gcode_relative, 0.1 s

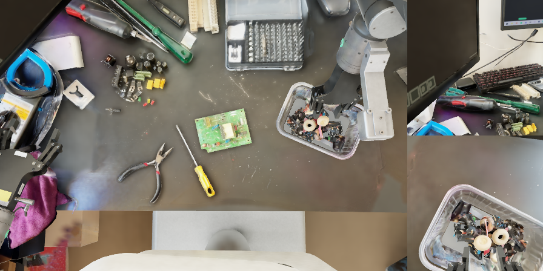R 314 -190 59, -38 10 -92, -3 99 13, 32. L 261 332 155, 93 -24 -27, -25 -97 -1, 70. Camera 152 -4 855, 15 6 -99, 1 -100 -6

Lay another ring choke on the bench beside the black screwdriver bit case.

T1 G91 G1 X-1.9 Y0.3 Z-4.0 A0.0 B0.0 C0.0 S32.6
